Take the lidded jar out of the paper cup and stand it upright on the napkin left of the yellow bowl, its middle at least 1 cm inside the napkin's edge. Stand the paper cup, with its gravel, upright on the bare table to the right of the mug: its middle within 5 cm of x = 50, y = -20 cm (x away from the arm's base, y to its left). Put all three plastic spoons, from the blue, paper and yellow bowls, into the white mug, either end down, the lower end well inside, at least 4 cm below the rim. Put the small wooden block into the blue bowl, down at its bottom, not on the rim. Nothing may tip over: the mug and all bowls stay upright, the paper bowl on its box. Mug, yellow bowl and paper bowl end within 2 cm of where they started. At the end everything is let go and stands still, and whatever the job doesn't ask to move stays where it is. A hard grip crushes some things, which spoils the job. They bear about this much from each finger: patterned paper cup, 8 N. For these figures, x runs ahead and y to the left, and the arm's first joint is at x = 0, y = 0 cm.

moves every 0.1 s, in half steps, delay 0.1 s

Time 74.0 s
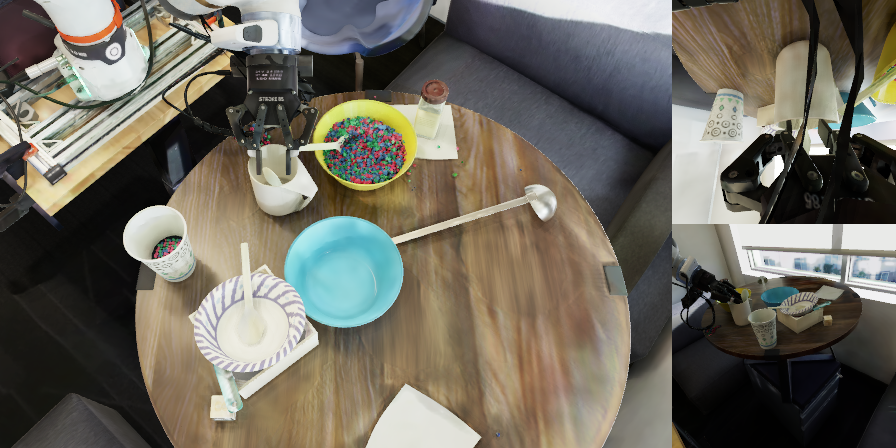C563 R479673356500561421600500500041e396556440

R499494502
R499494502
R499496502
hold
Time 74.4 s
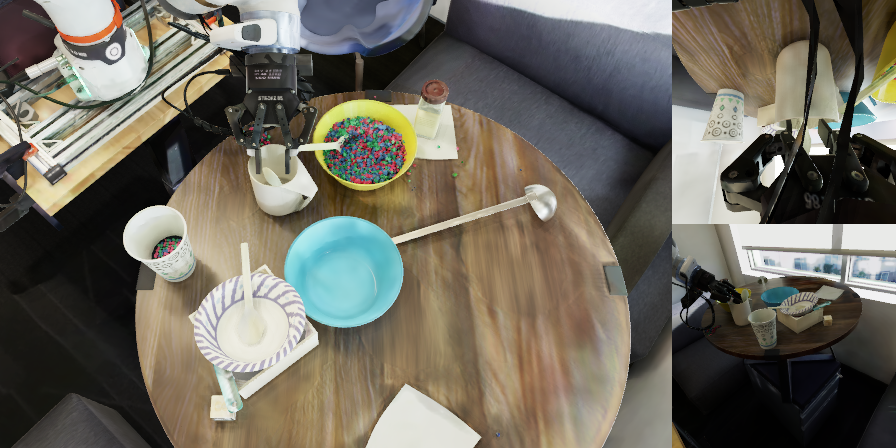C563 R479672357500561420600500501041e395556440

hold
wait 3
R500490506
R502478513
R500456523
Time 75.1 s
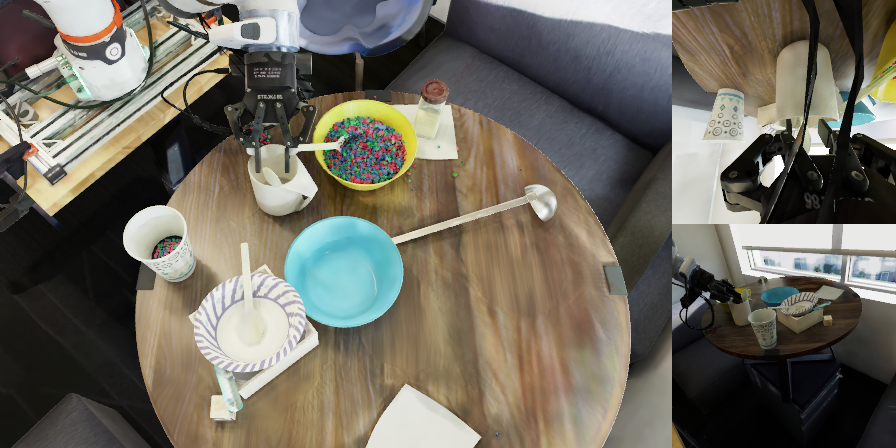C563 R479672357501560420600500501041e394556441

R495438530504500501500
R488432510513500505500
R479432488523498506500
R470434447538494505500
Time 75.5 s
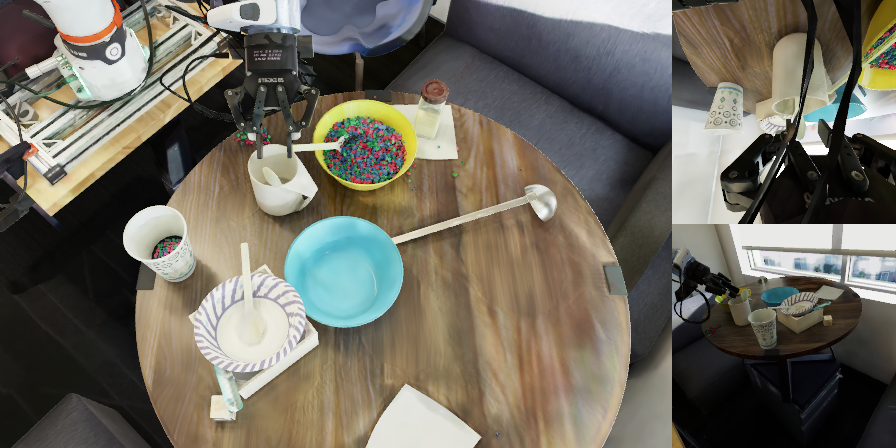C563 R479663359501563423600499501041e388555444

R468434412551490506500
R469444387556488503500
R476454379556486503500
R483498383556484503500
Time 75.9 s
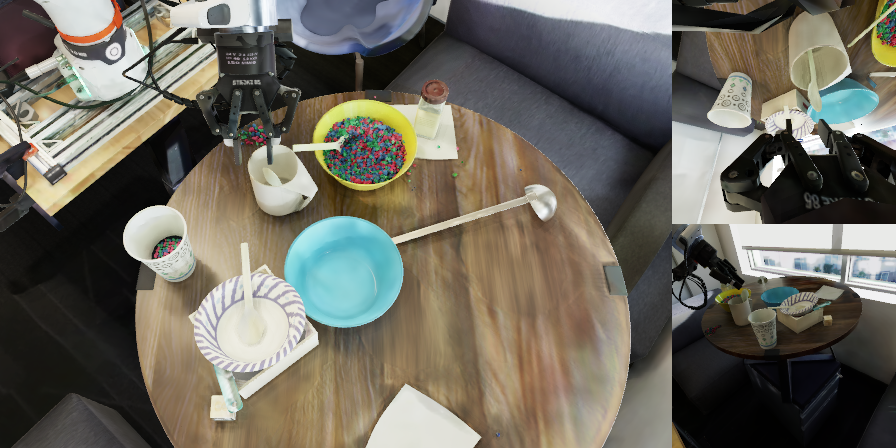C563 R472654346503582442600500505041e382555443

R491536390554484503500
R503580403547486504500
R512606413540486506500
R522600434530488506500
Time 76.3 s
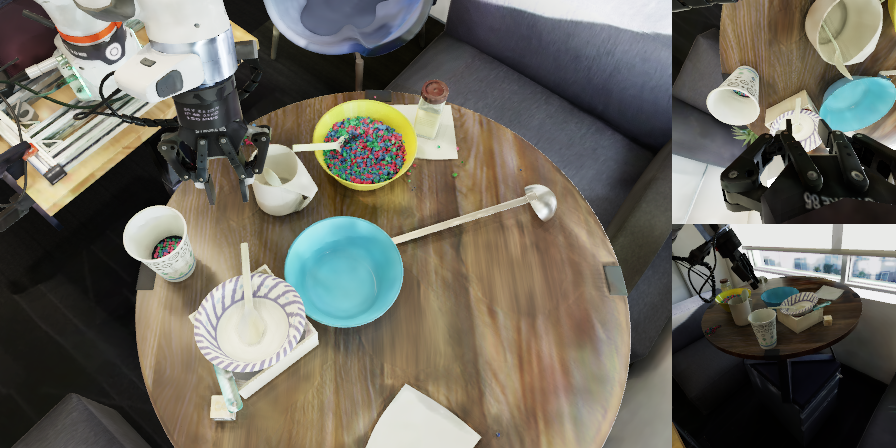C563 R467659333507594465599497510041e386556437

R525584449519490505500
R525552467511494504500
R522528480505496504500
R519510488
